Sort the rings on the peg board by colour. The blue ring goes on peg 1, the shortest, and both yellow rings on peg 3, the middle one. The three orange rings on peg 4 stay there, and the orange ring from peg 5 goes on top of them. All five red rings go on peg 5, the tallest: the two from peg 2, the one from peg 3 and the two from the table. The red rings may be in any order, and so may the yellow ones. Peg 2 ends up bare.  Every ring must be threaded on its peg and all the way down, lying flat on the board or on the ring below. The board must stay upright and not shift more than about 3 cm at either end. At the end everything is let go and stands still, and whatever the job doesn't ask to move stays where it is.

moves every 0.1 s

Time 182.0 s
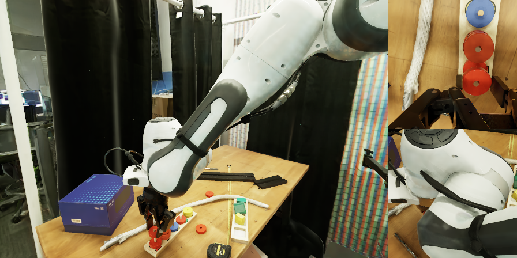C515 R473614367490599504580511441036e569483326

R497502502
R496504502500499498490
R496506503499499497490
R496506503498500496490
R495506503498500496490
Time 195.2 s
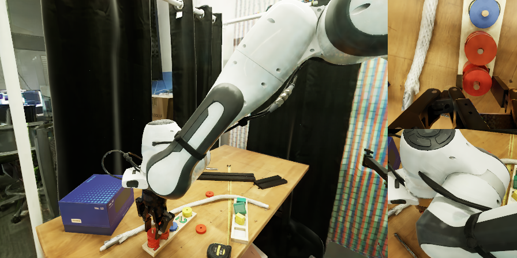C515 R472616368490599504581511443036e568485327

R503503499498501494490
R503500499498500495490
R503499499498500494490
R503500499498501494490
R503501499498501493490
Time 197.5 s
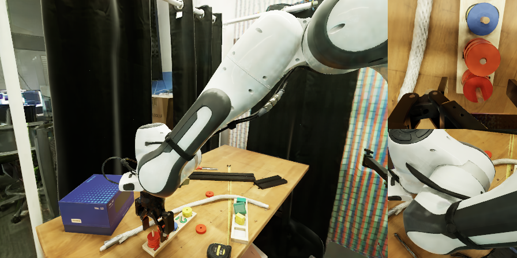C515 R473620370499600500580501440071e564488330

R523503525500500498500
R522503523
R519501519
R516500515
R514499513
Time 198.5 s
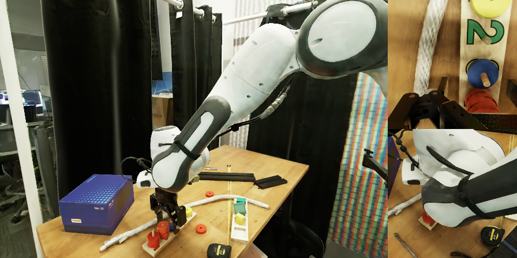C515 R481625382501600500579499439071e565490335

R510495506
R511495505500498501500
R509495503
R508494501
R506493499
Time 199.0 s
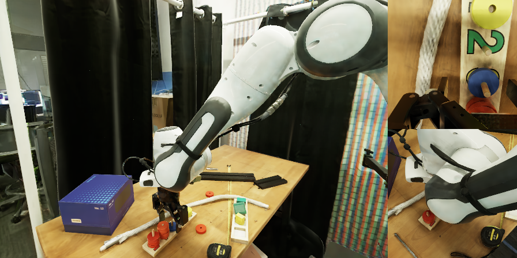C515 R482625384501600500579500438071e565491336

R506493498
R506492498
R506492498
R506492498
R505492497
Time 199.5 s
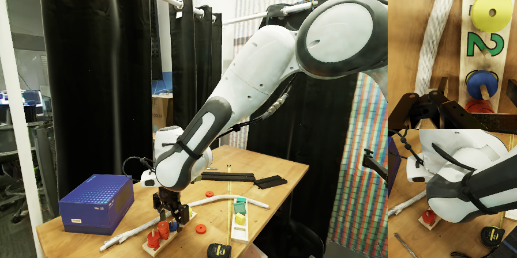C515 R483625385500600500580500440071e566490335

R503493496
R502495496
R501497497
hold
hold
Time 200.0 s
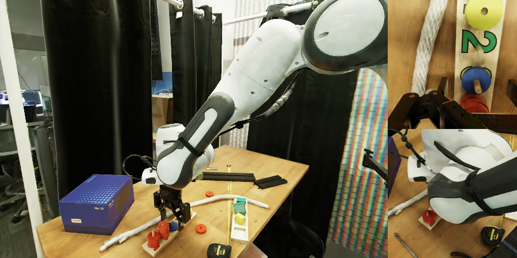C515 R484623384500600500580500440071e567488334

R499502501
R499502501
R499502501
R498502501
R498502501
R498502501
R498502501
R498502501
R498502501
R498501501
R498501501
R498500501
R498500501
hold
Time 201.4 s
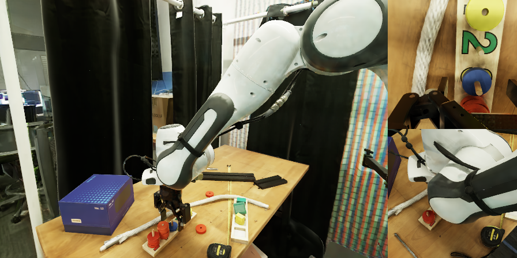C515 R484624384500600500580500440071e567489334

hold
hold
hold
R500500500499500500480
R500500500499500500480
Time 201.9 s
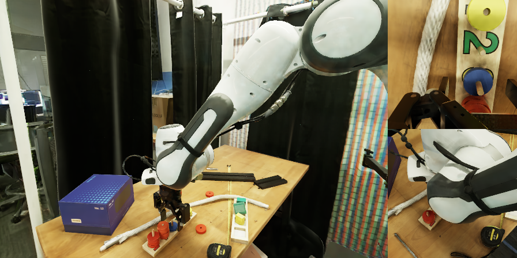C515 R484624384500600500580500440064e566489334

R501500500500500500460
R501500499500500499466
R501499499500500499475
R501499499500500499484
R503496498499500499489
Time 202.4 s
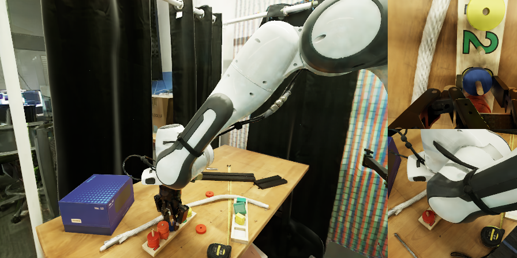C515 R484624384500600500580500440036e566489334

R504492498499500498489
R504482498499500498489
R503472498
R503467498
R504465498
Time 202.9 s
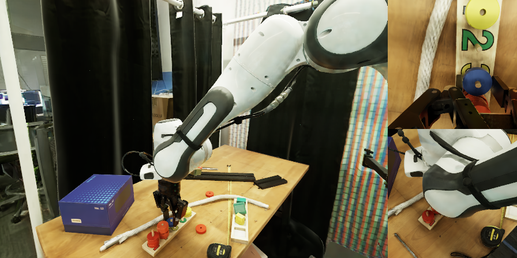C515 R483619384501600499580499440036e568487334

R508472502501500502490
R512480506502500503490
R520489513504500506490
R526494517506500508490
R525496516506500508490
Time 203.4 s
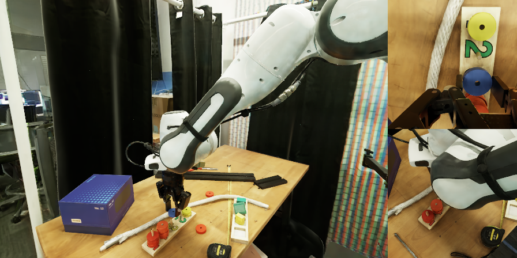C515 R486614389496600503580505440036e572484333

R522497510504499507490
R517497505503499506490
R512501500502499504490
R509504498502499503490
R506503496
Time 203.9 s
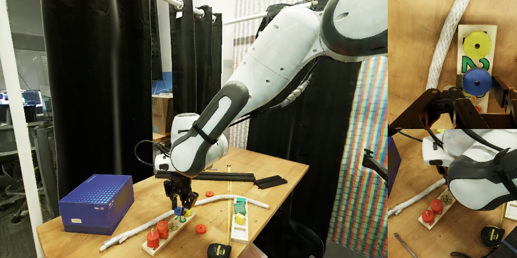C515 R490615392492600506579510440036e574483333

R505504497
R504505498
R503507498
R503507498
R502508499
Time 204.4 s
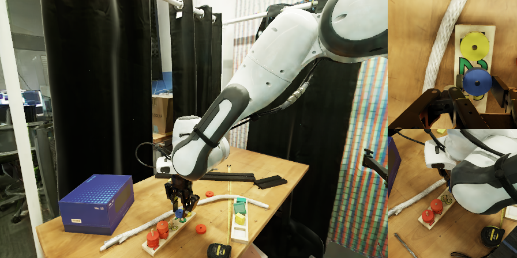C515 R490617392492599506579510440036e574484333

R502508499
R502506499
R502503499
R502502499
R502502499
R502502499
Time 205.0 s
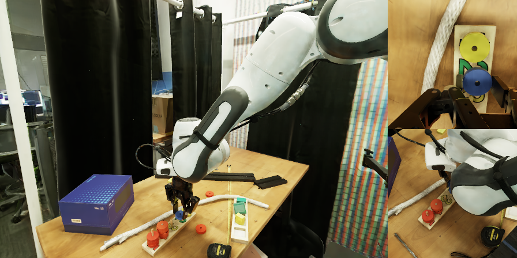C515 R490619392491599506579511440036e573484334

R502502499
R502502499
R503502498
R503502498
R503502498
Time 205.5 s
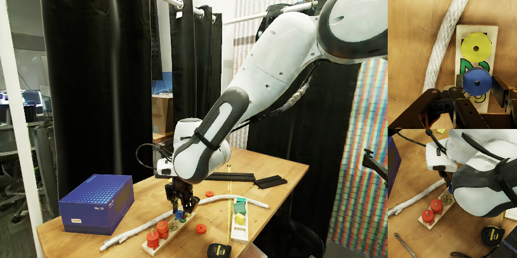C515 R490619392490599507580512441036e573484334

R503502498
R503502498
R500502500
R497502503
R495502504
R493501505
R492502506
R492502506
R492502506
R493501506
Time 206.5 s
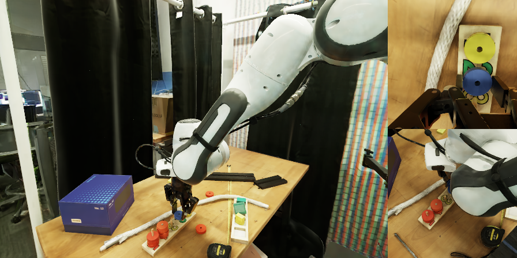C515 R489620393490599507580512441036e572485334

R493500506
R493499505
R496500503
R499502501
hold
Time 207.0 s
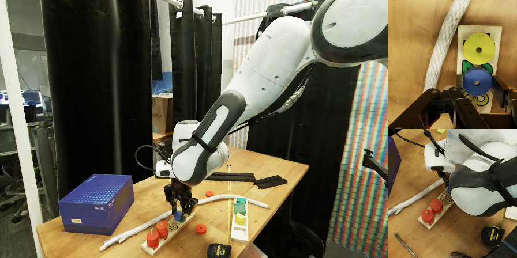C515 R489621393490599507580512441036e571486335

R499504501499500498490
R499506501498500497490
R498505502497500496490
R500504501497500496490
R501503499497500496490
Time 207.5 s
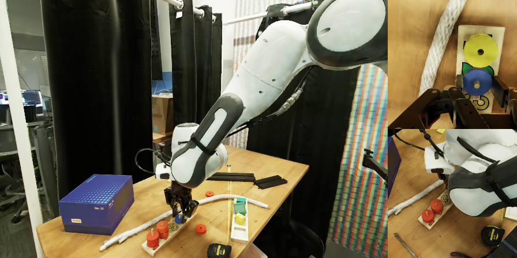C515 R490623392492600505580510441036e570487336

R501501499498500497490
R501501499497500496490
R502503499497500495490
R502503499497500496490
R501503500498500496490
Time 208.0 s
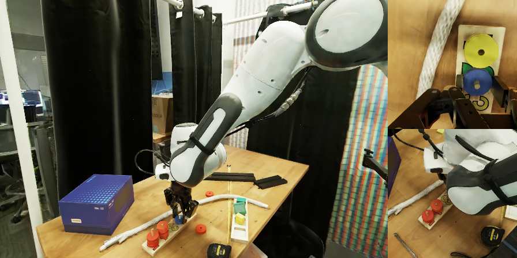C515 R490623392494600504580508440036e570487336

R501502500498500497490
R501502500498500497490
R501502500498500497490
R501502500498500497490
R501502500
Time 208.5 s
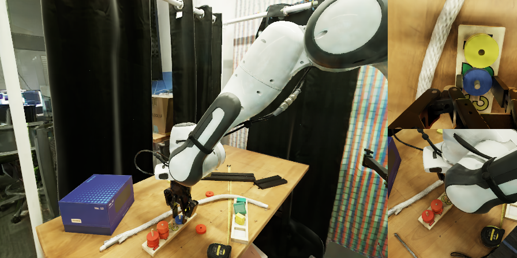C515 R490623392495600503580506440036e570487336

R501502500
R501502500
R501502500
hold
hold
hold
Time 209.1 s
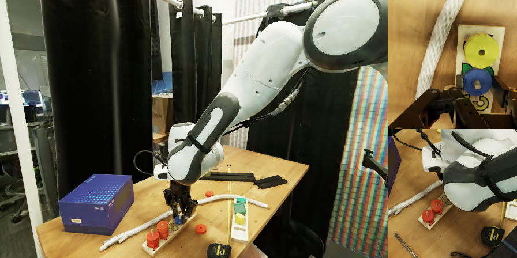C515 R490624392496600502580504440036e570488336

R501499500500500500514
R501496500500500500513
R501495500500500500534
R499492501501500500527
R501490506501500500519
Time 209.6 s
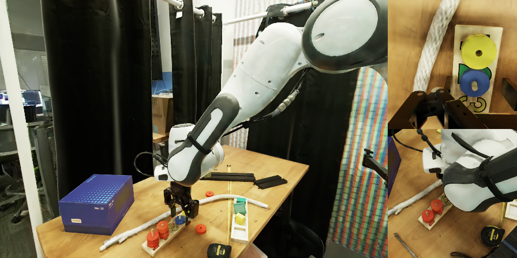C515 R491625391497600501580503440064e569488337

R503489510501501500511
R507489515500501500500
R508489517
R508489517500501499500
R506489514
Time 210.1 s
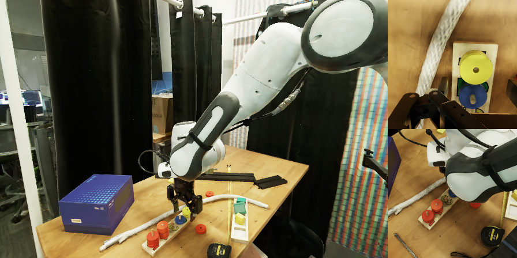C515 R494624396499600500579501439070e570488338

R504490512
R502491509
R502491509500500500500
R502491509
R502491510
